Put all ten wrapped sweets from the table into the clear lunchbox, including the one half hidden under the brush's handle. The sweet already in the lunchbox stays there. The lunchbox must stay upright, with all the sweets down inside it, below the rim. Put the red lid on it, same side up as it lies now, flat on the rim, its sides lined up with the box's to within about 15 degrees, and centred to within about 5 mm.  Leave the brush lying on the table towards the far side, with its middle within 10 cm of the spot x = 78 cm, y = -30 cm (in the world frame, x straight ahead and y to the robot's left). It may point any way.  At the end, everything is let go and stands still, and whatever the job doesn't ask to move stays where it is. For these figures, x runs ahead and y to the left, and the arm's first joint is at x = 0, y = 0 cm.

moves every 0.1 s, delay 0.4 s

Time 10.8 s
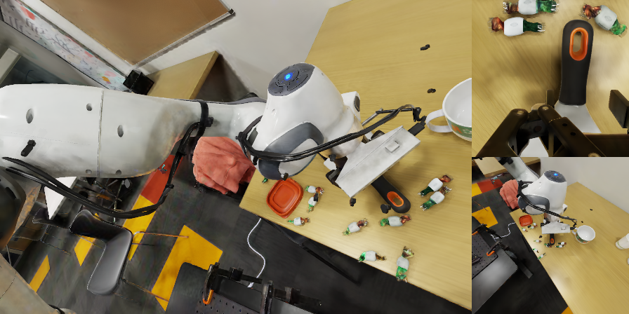C537 R476649328499600498407498463060e405503287

R508519510504503499500
R507514510504502499460
R506510510504502499460
R506509509504502499460
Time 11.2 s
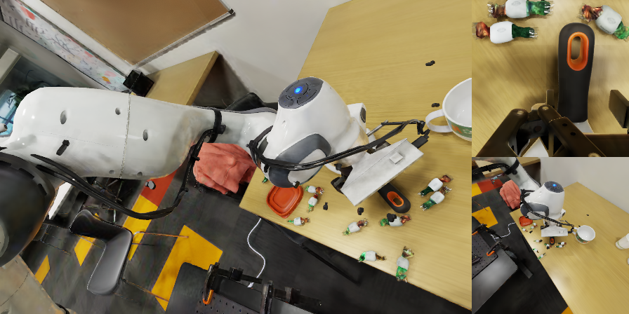C537 R476657327499600497407498464060e407507289

R505508509504502499460
R505508509504502499461
R505508509504502499464
R504491510504502499465
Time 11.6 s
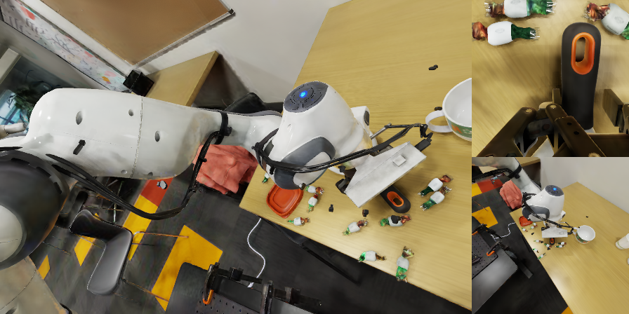C537 R476658328499600497407498465044e408508290

R503474509503501500465
R507468518502505500490
R509463527502509500490
R511468536501513501490
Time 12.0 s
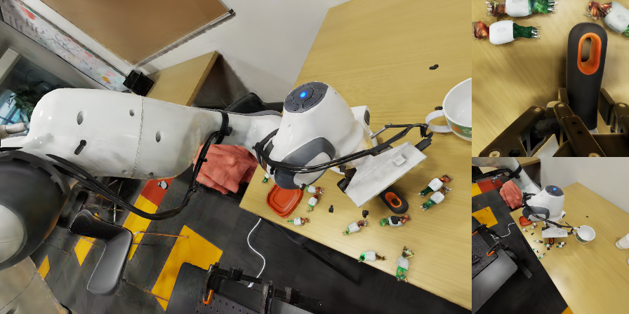C537 R477658329500600498406499466035e408508290

R512476541500514501490
R513486543499515501490
R516495544498515501490
R519503544498516501490
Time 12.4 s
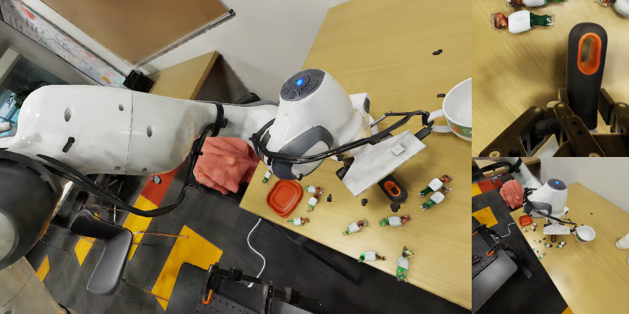C537 R480651335501600501404501472035e408508290

R521507545498516501490
R522509546498516501490
R522510547498516500490
R522512546498515500490
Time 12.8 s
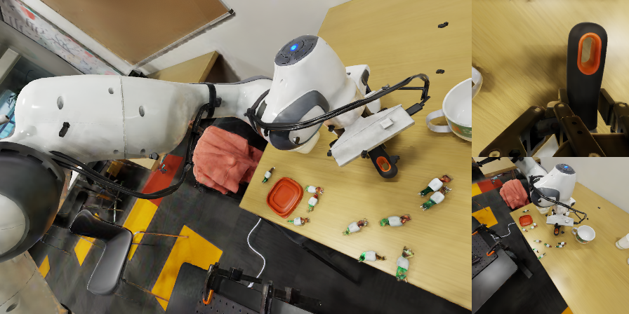C537 R483647346500600502401501485035e407510293

R520513543498514500490
R517512535498511500490
R514515527499508500490
R511516521499506500490
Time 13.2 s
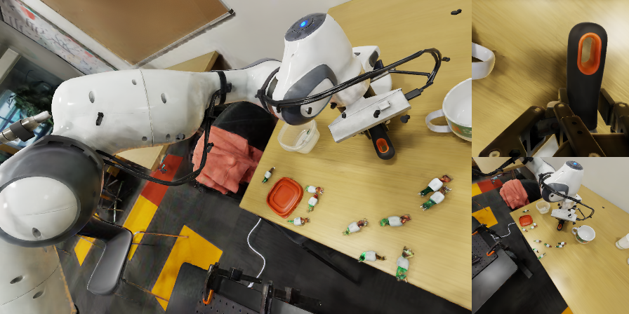C537 R489649360500600501400500503035e409521298

R509515517499505500490
R507513514498505500490
R506510511498504500490
R505508508
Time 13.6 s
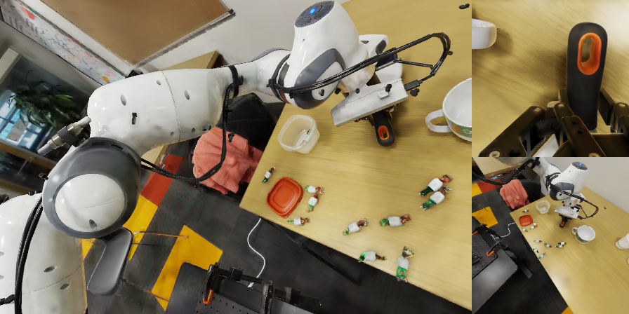C537 R492653368500600501401500512035e411530302

R504508505
R503508503
R502508502
R501507501
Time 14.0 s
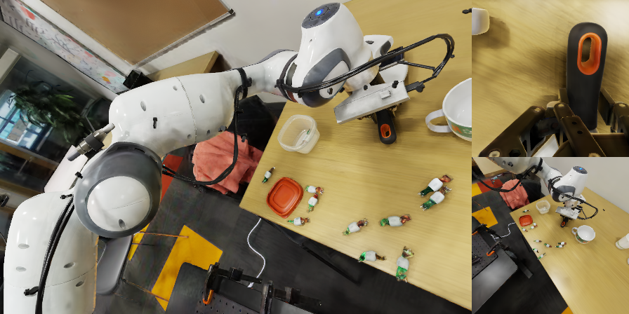C537 R494657372500600501402500517035e412538303

R501506500
R500506499
R499506499
R499506499
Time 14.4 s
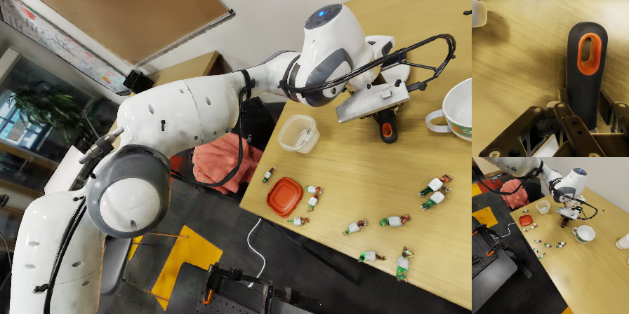C537 R495659373500600501402500518035e412540303

R499506499
R499506499
R499506498
R499506498
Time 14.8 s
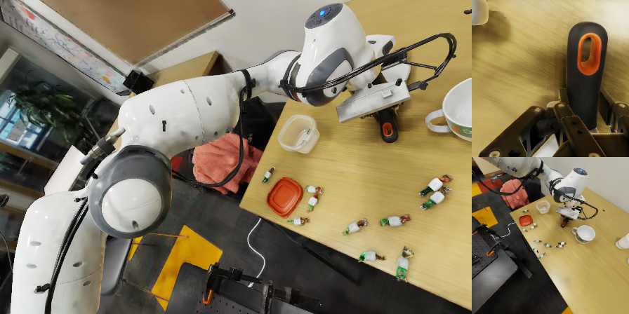C537 R495659373500600501402500518035e412541303

R499506498
R499506498
R499506498
R499506498
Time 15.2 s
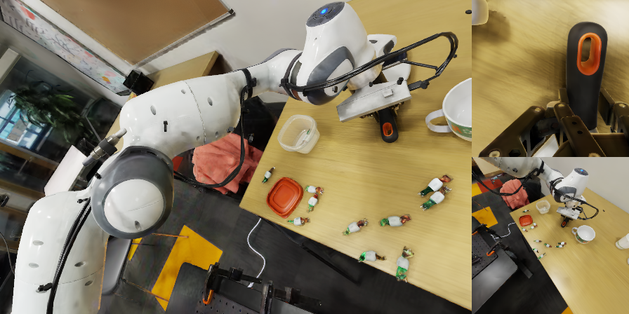C537 R495659373499600501402499518035e413542303

R499506498
R499505498499500499521
R499504498499500499521
R499504498499500499521
R500502499500500499515
R501485502500500499506
R502468503
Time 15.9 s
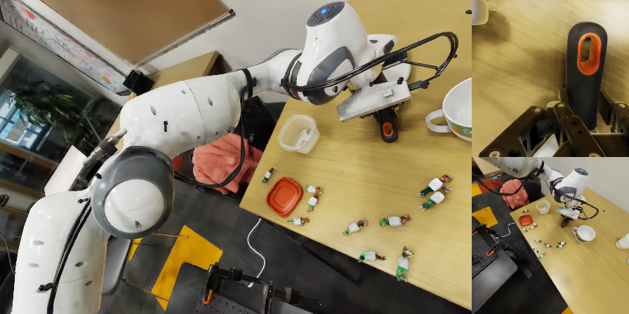C537 R495659373499600500402499518041e413542303

R501455501501503499500
R497447497500507500500
R491445486499514501490
R485447477499519502490
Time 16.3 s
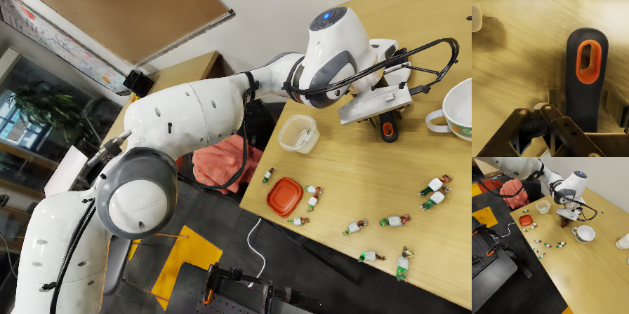C537 R495660372500600500402500518056e412542304

R479455465499523502493
R475462457499524503500
R472473450499525503500
R471481447500525502500
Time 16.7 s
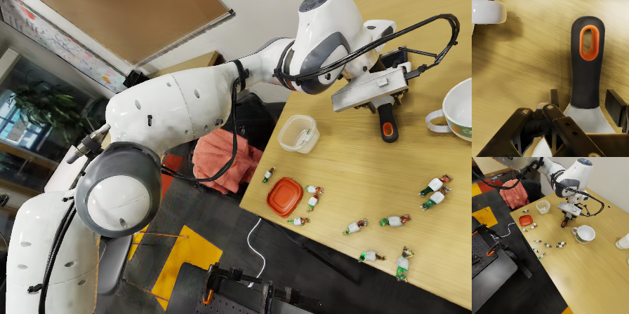C537 R498647373502600501404502529045e411535303

R470489446500525501500
R469494446500525501500
R469496446501525501500
R469496448501525501500
